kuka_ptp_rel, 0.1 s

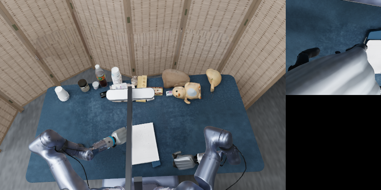R joints 62 -72 -58 -85 -120 92 -62, 215 -241 105, 36 7 -93, -18 98 0, 57, tips 15 78 127, 16 125 150, -9 77 98, -18 85 79, -40 99 85. L joints -68 -63 1 -122 38 38 67, 320 120 110, -2 23 -97, 58 -79 -20, 92, tips -18 69 130, -9 150 142, 9 86 83, 29 82 79, 45 94 67. Camera -15 -37 1269, 50 1 -87, -1 -100 -2

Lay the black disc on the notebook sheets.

R: GRIP(62.6)
L: PTP_REL {A1 6.30, A2 1.80, A3 -0.61, A4 1.20, A5 7.50, A6 -0.73, A7 -4.11}
L: GRIP(98.0)
